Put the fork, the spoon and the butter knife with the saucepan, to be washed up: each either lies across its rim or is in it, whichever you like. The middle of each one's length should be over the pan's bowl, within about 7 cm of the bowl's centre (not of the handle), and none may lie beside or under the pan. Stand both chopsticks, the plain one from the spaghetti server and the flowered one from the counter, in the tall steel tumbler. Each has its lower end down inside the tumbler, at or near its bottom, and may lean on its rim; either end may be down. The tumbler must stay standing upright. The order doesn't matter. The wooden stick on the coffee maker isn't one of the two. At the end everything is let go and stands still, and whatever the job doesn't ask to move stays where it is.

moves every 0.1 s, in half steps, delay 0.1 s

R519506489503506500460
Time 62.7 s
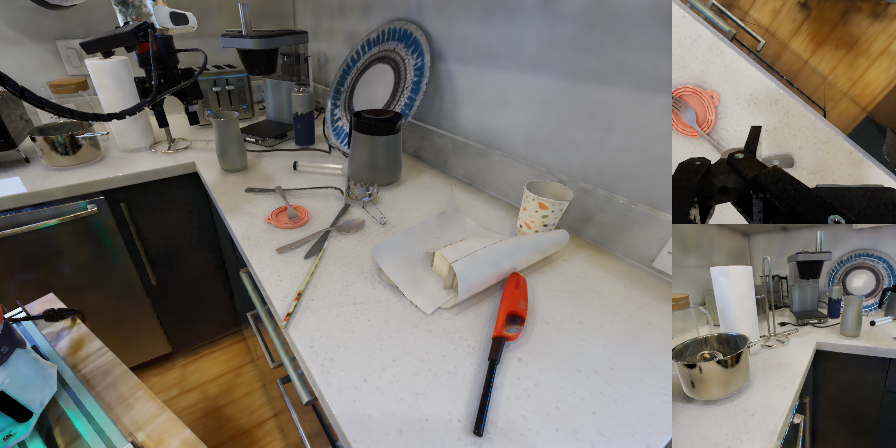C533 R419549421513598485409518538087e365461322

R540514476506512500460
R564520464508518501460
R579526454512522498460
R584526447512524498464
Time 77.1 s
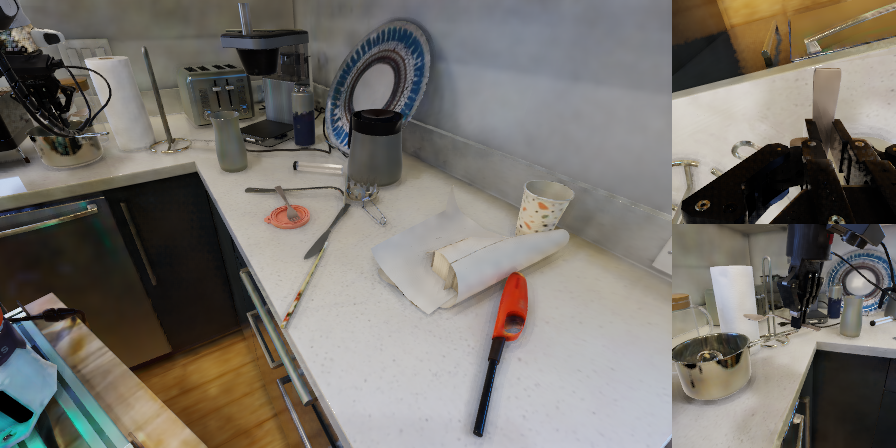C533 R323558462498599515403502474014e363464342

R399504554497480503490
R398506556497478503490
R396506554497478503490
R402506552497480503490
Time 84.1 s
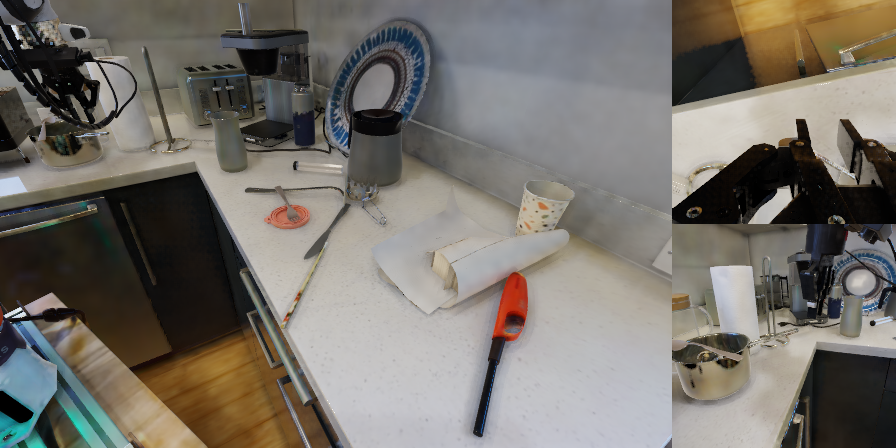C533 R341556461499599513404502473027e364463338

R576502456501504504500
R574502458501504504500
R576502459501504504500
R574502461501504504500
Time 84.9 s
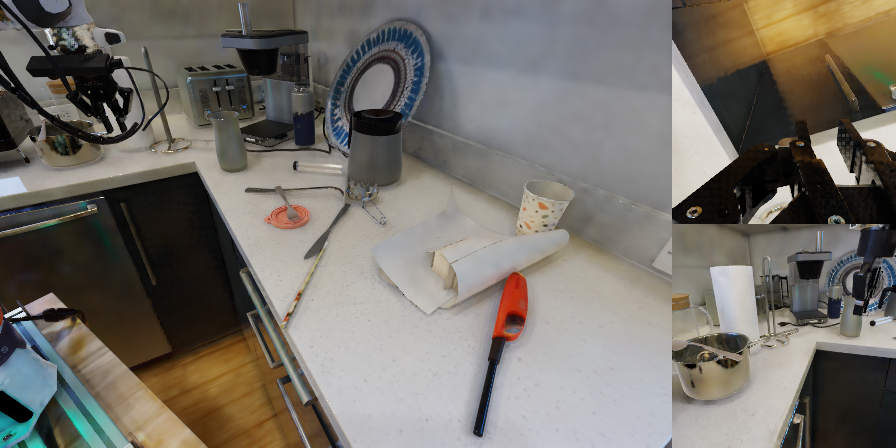C533 R368558448500599512401502486027e363461325

R574504466503504503500
R572504467503504503500
R575504468503504503500
R575504468503504503500
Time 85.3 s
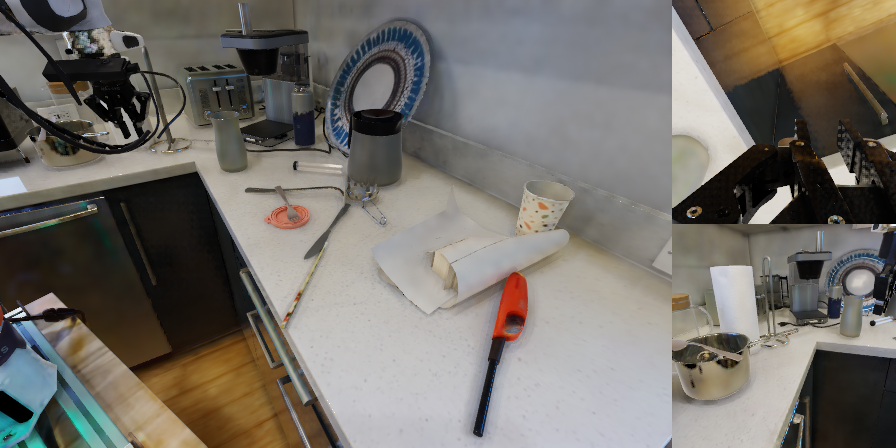C533 R381559442501599512400503491027e363461320

R576504469504504505500
R576506469503504503500
R578506471503504503500
R578506471503502503500
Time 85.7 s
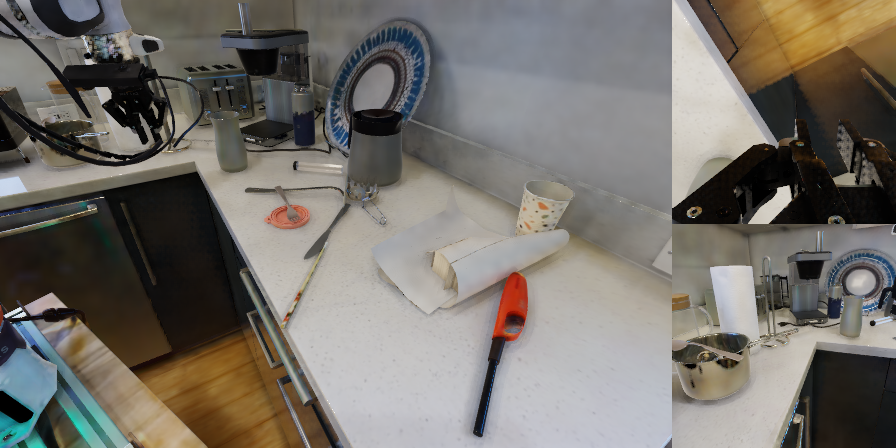C533 R396560435502599513400502499027e363461316

R579504472503502503500
R582504472503504503500
R582504472501504502500
R584504473501504502500
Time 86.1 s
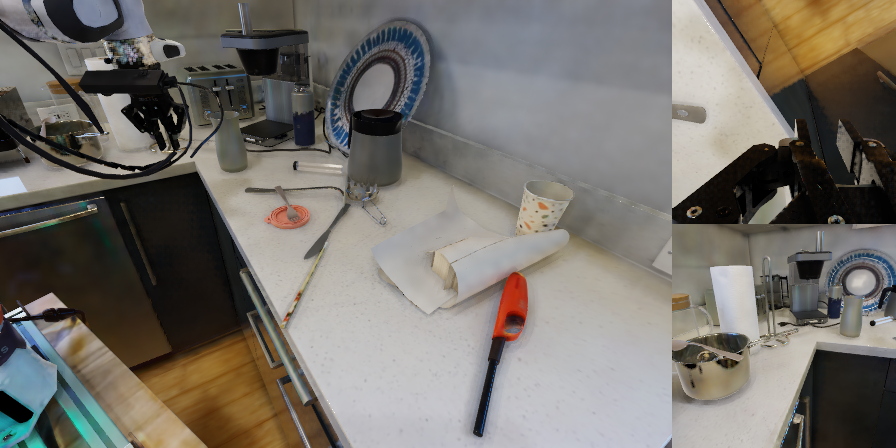C533 R407562430501599513400501504027e363461315

R586504474502504499500
R587506473502502499500
R590506473502502499500
R592508472500502497500
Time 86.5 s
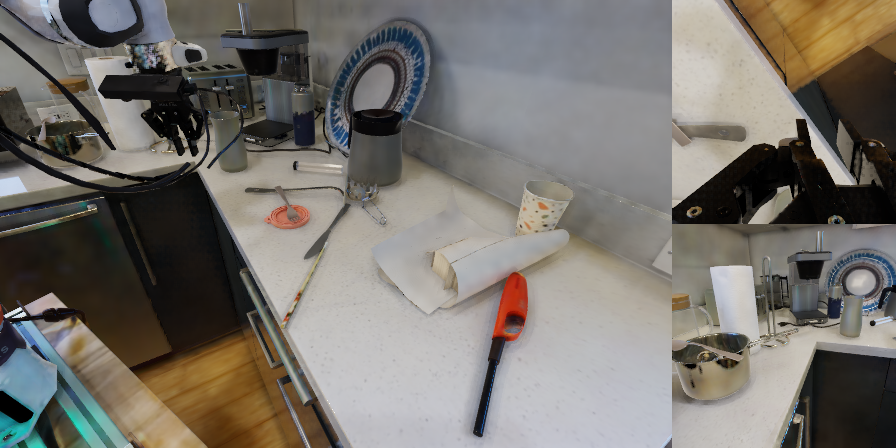C533 R419563424501599514401500510027e364461315

R593508473500504497500
R594510475499504498500
R597512475499504498500
R600512478499502498500
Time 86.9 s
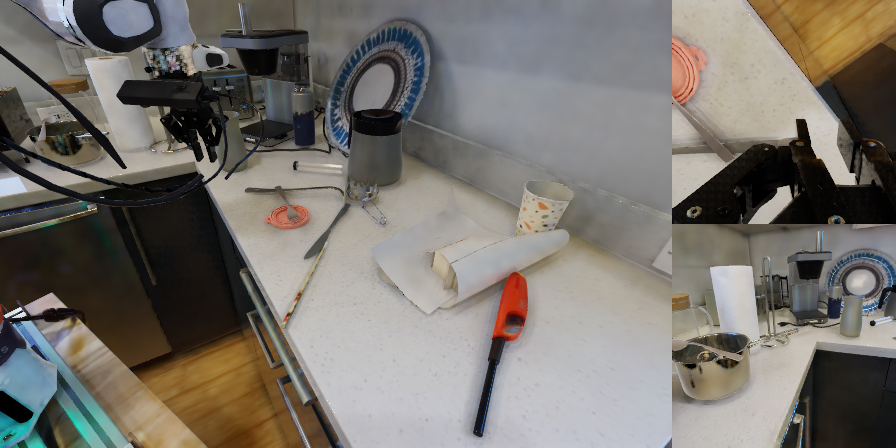C533 R432564417502599514401499516027e365461315

R602512478497502497500
R605510481497502497500
R605508484496504498500
R608508485496504498500
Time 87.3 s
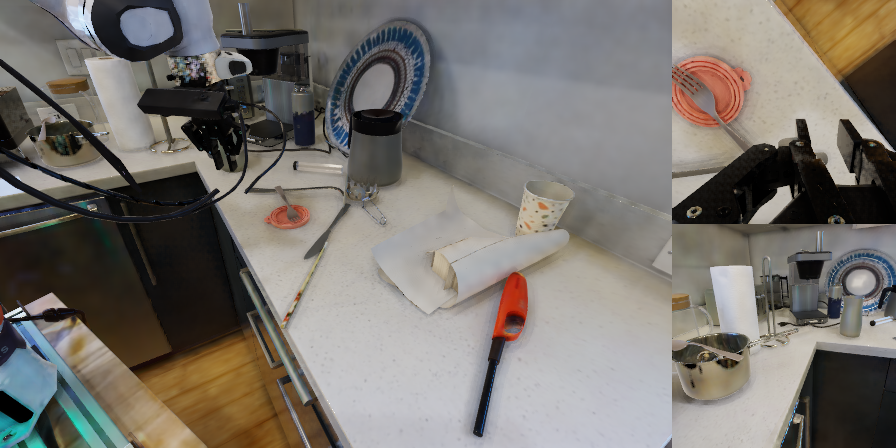C533 R444566411503599515402500522027e368461317

R609508483496504498500
R611508482497502500500
R612510481497502500500
R614510482497504500500
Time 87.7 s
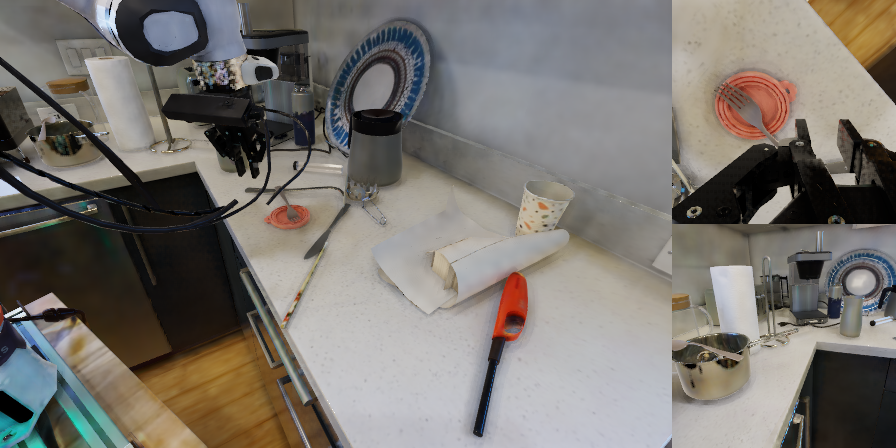C533 R459567404504599514404499529027e372461321

R612510483497504500500
R612510486497504500500
R612510486499504498500
R606512489500502500500
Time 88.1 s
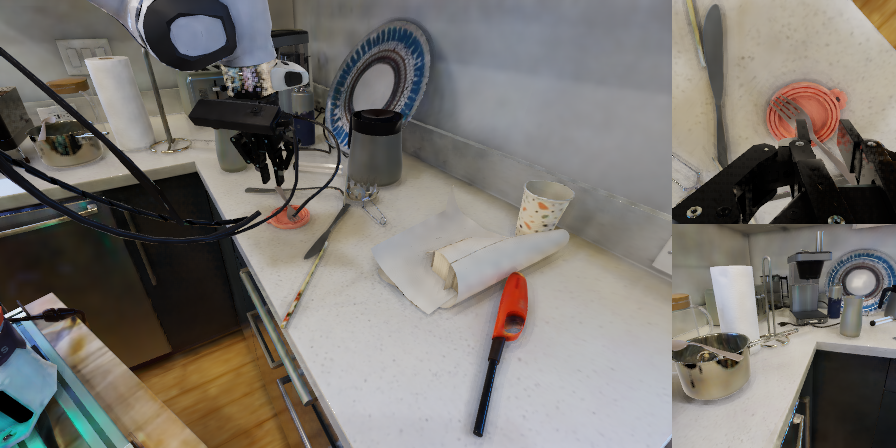C533 R471568399505599513406500534027e377461324

R584510497
R574510503501500502500
R566508507
R562506508501498502500
